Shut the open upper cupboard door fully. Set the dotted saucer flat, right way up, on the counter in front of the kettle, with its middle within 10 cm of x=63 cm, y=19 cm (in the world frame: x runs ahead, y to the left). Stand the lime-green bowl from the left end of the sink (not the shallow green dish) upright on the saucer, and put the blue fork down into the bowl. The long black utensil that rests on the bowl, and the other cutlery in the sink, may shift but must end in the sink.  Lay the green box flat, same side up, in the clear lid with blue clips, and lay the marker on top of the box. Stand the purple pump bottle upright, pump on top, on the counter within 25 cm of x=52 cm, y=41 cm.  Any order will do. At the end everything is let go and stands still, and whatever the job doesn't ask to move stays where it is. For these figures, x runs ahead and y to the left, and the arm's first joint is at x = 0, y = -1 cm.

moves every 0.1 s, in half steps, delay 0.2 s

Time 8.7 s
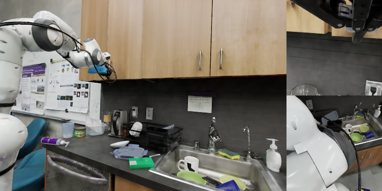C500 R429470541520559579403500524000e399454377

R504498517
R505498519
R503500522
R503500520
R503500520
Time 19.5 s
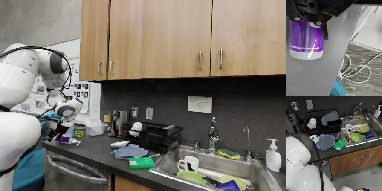C500 R341590506446584508520504598075e387469404

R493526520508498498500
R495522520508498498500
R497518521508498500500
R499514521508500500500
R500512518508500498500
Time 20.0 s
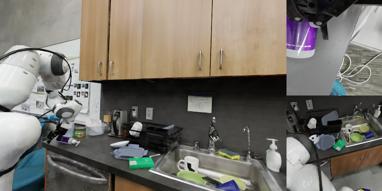C500 R339592506446584507520504598075e387470405

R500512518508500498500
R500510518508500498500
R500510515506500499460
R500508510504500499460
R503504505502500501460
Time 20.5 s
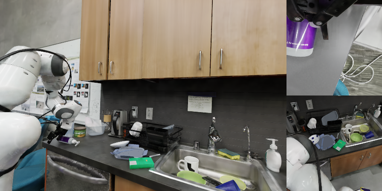C500 R339593508447584509520502598073e387471406

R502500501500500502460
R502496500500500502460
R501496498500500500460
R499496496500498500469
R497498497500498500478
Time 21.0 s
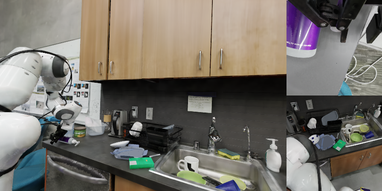C500 R340594509447584511520500598026e387472407

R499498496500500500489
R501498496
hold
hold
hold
